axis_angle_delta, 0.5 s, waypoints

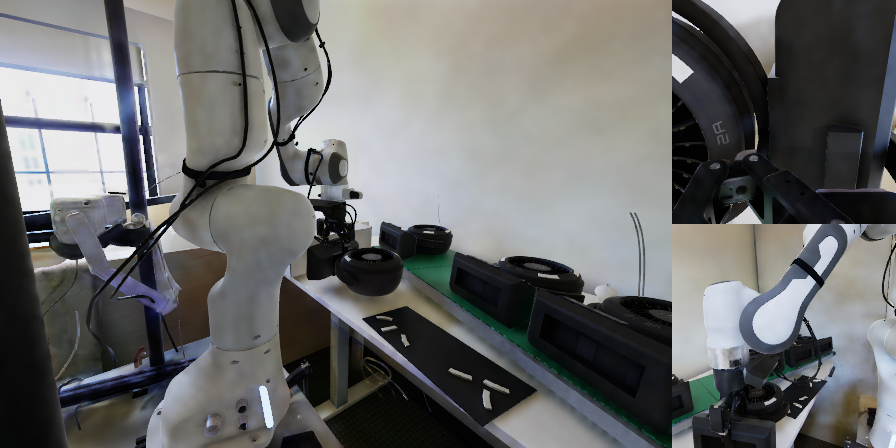R 348 312 121, 3 1 -100, -34 94 0, 78. Camera -75 -438 381, 48 85 -20, 87 -49 1

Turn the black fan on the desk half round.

position: 8.2 0.3 0.5; rotation: 0.01 0.03 -1.00 55.1; gripper: 6.4
